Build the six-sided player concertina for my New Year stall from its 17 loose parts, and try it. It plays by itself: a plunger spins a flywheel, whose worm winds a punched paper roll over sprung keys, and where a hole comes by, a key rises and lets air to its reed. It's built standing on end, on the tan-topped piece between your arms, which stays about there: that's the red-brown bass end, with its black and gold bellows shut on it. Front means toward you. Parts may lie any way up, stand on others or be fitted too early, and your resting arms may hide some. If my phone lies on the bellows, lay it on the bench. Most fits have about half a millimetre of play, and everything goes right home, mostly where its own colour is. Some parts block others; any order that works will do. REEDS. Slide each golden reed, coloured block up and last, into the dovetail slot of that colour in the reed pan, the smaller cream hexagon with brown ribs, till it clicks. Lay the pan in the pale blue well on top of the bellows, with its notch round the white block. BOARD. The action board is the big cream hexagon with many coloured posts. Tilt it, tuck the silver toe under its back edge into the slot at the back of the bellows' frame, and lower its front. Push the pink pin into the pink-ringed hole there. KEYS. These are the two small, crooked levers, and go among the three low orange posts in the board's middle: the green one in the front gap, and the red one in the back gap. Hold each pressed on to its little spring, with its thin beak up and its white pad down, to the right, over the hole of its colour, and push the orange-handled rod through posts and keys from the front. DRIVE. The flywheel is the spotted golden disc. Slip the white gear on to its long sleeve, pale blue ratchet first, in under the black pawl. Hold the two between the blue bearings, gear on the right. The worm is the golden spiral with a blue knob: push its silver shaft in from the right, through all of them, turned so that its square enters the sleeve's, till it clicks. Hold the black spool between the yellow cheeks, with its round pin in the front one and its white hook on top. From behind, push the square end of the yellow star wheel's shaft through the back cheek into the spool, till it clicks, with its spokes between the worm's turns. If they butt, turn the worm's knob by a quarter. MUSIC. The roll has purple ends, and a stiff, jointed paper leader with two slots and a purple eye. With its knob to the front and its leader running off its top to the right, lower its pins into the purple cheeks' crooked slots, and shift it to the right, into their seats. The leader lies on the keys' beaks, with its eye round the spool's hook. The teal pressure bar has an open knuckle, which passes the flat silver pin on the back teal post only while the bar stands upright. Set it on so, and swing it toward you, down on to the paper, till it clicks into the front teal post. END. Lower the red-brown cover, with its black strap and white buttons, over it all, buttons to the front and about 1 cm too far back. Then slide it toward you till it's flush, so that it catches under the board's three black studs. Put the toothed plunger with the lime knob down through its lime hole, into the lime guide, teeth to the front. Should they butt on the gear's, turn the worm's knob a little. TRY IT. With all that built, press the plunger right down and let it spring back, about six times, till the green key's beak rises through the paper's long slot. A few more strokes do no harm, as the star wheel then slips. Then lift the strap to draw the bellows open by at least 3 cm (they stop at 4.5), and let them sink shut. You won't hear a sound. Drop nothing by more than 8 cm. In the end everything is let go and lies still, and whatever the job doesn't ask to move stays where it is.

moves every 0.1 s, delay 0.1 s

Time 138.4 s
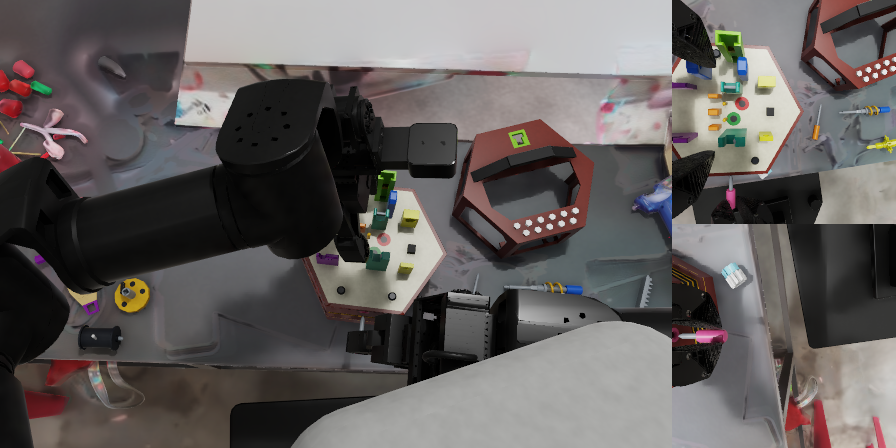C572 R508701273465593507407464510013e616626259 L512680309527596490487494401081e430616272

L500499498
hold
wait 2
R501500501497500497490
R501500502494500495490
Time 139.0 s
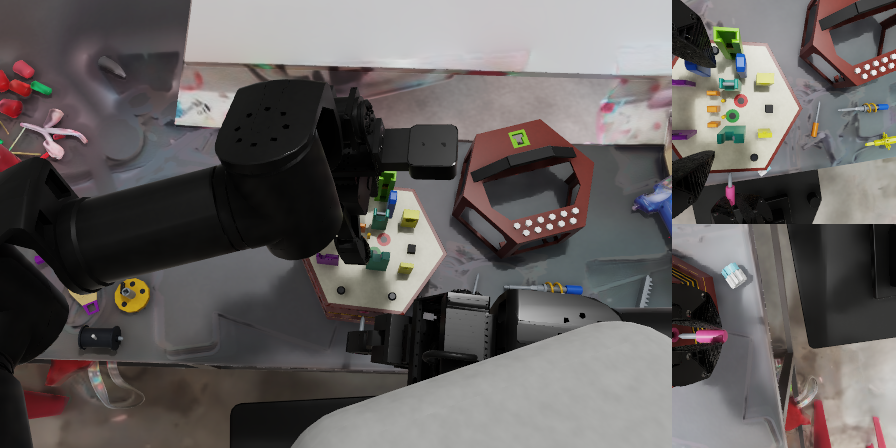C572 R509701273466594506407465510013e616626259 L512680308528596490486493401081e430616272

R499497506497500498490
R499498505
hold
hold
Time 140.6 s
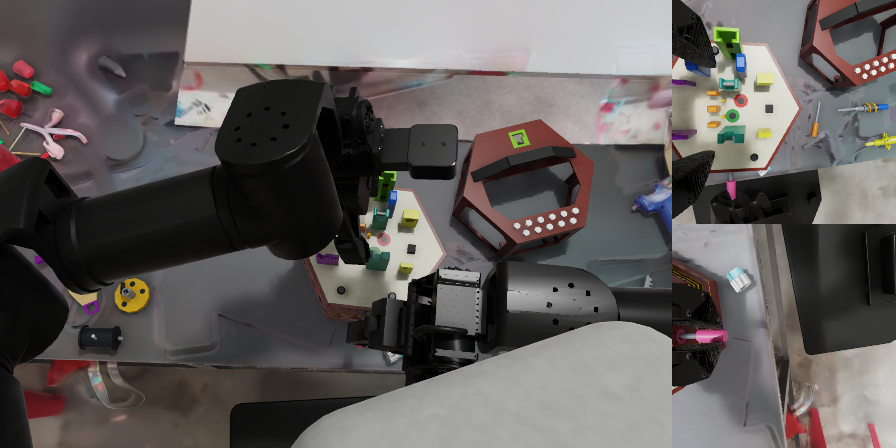C572 R509701275469595502406468511013e614626262 L512680308528596490486493401081e430616272

R500500503
hold
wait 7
R501500503501501499490
R502500505
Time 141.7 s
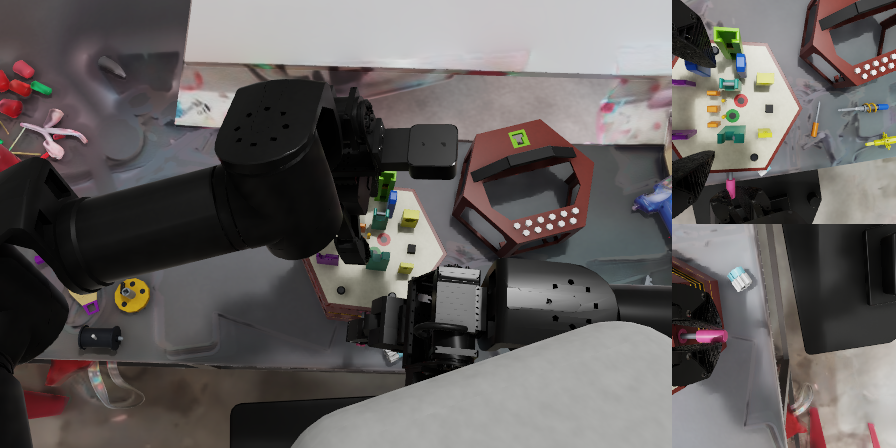C572 R509701276469595503406469511013e614626262 L512680308528596490486493401081e430616272

R502500504
hold
hold
hold
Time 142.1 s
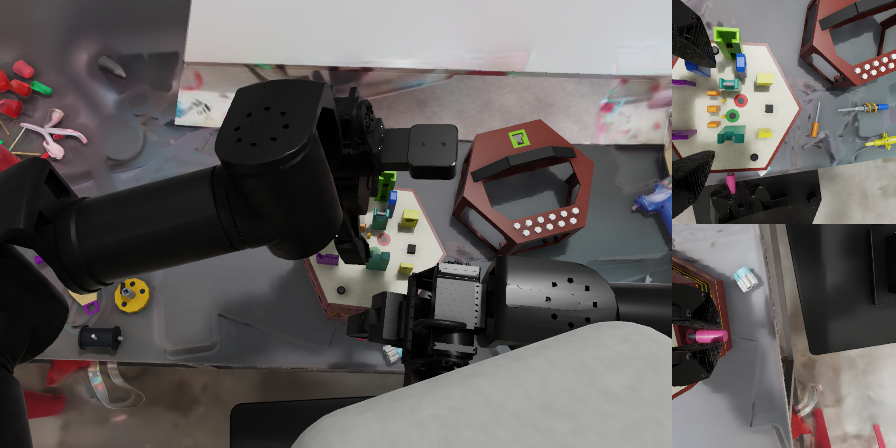C572 R509701278469595504406469512013e613625263 L512680308528596490486493401081e430616272

hold
R501499501
R501500503
R501500505
R501500505
R501500505
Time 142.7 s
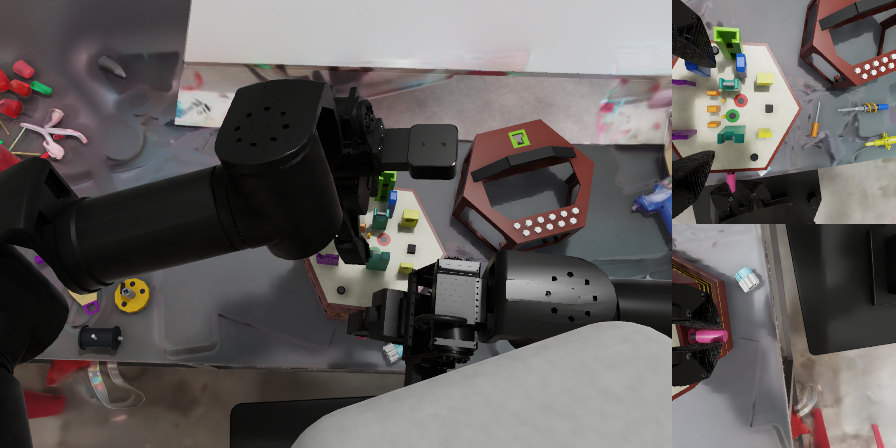C572 R509701279469595503406469512013e613625263 L512680308528596490486493401081e430616272

R501500505
R501500506
R500500504
R500500503
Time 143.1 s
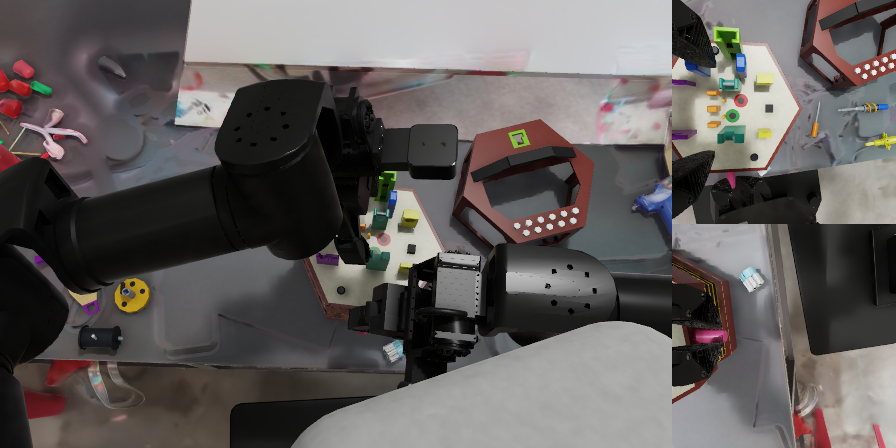C572 R510701280469595503406469512013e613625264 L512680308528596490486493401081e430616272

R500500502
hold
R500500502
R500500502
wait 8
R500500502500500500514
R500500502500500500510
R500500501500500500508
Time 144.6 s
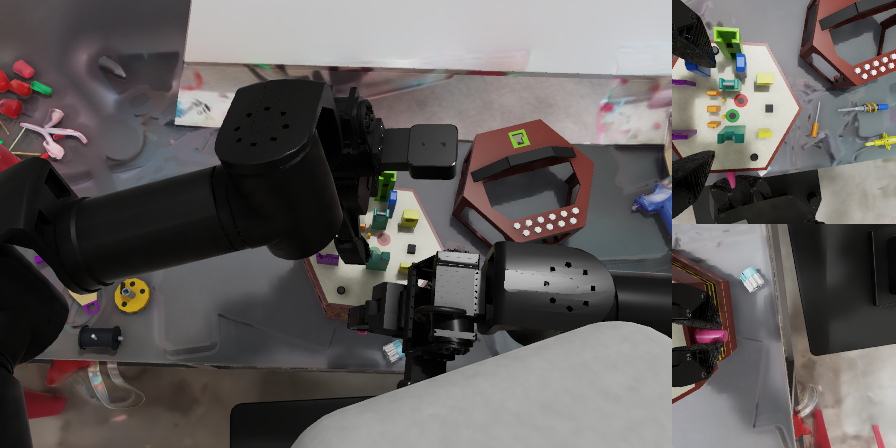C572 R510701281469595503406469512017e613625264 L512680308528596490486493401081e430616272

R499499497
R499499497
R499500497
R499500498
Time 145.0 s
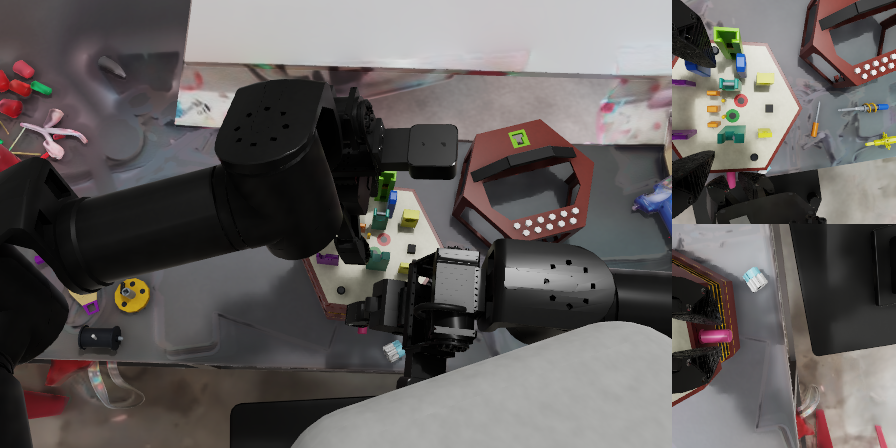C572 R510701281469595504406469512021e613624264 L512680308528596490486493401081e430616272

R501494498
R503488498
R505485501
R505485502
R505485501
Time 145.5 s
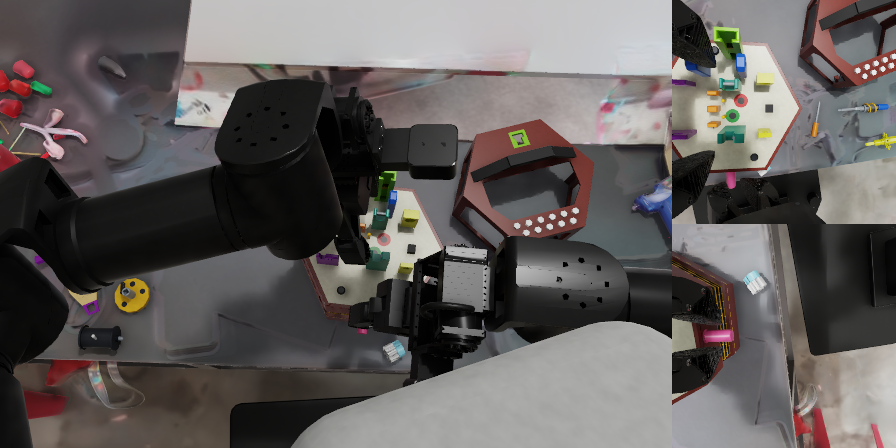C572 R511697280469595503406469511021e615623264 L512680308528596490486493401081e430616272

R504486501
R503492501
R501497501
hold
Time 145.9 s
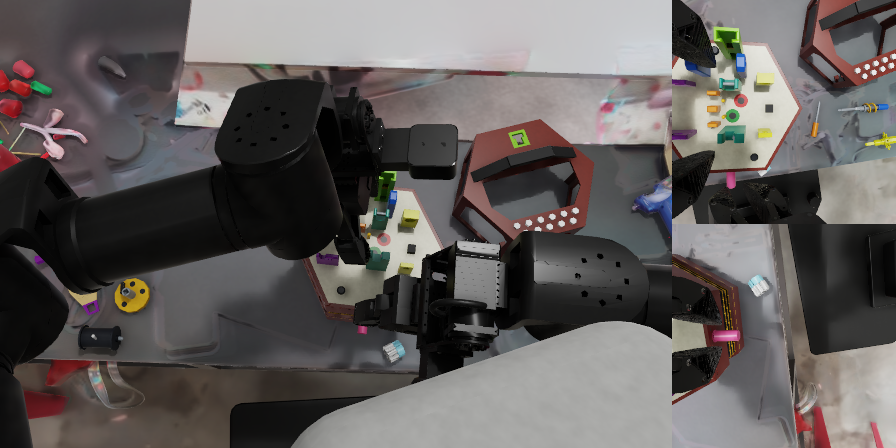C572 R512693280469595503406469511021e617621263 L512680308528596490486493401081e430616272

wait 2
R515504490501502496500e507502490
R542507469502506490500e521504470
R547506458501507490500e525504464
R524503470498503495500e514502479
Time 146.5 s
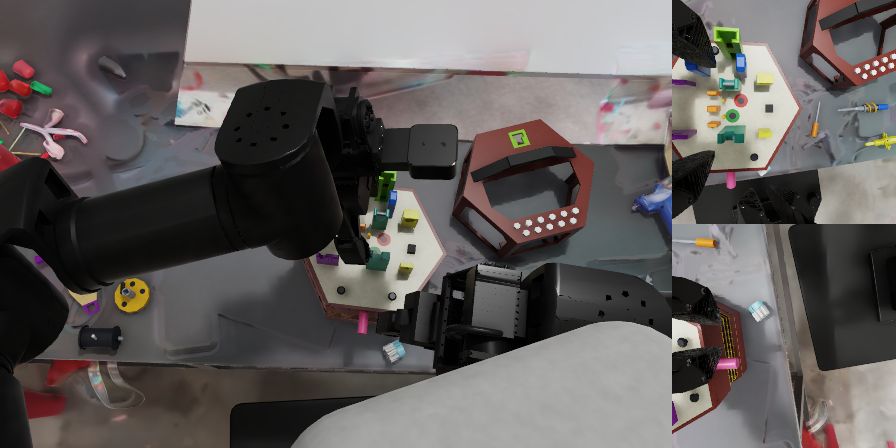C572 R523694275478597508404477516021e621622259 L512680308528596490486493401081e430616272

R504501489
R499501498
R499501498
R499501498
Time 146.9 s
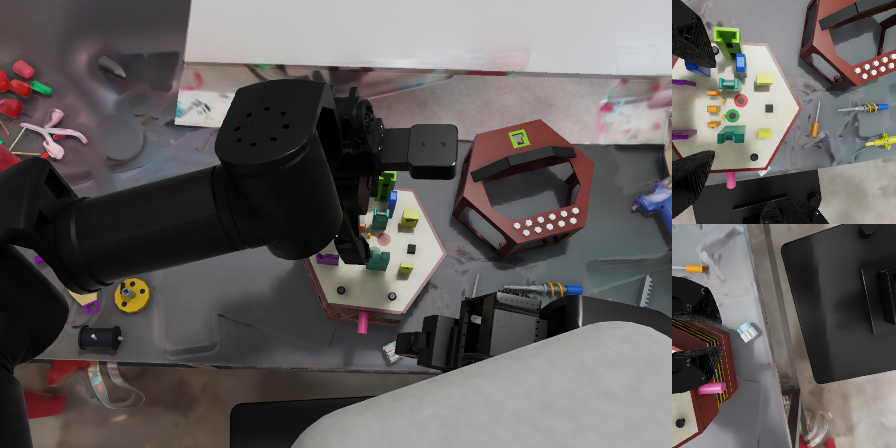C572 R527694271481598507404480518021e624622254 L512680308528596490486493401081e430616272

R499501498
hold
R514513509501502497500e503497499
R550540532502507488500e507492499
R586559550503511479500e511487499
R581548544503510481500e509488499
R542521521502505491500e505494499
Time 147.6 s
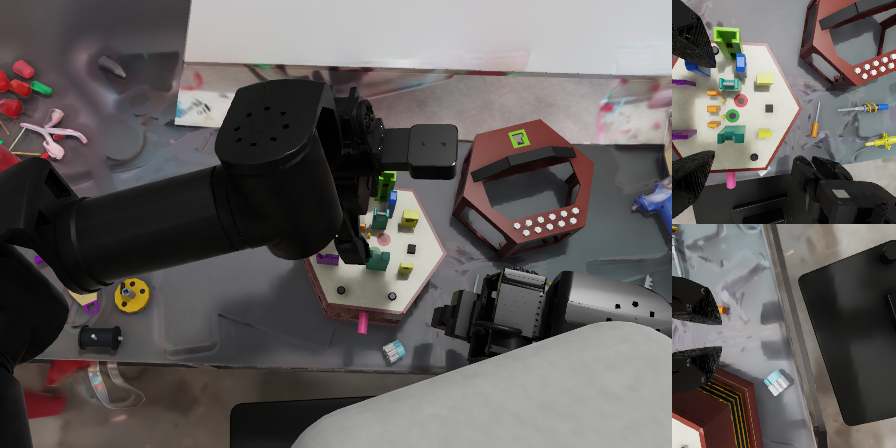C572 R547710283499599511404496527022e626620254 L512680308528596490486493401081e430616272

R511504506
R502500502
R502500502
R502500502
R502500502
R501500501
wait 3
L498491501
L495481502
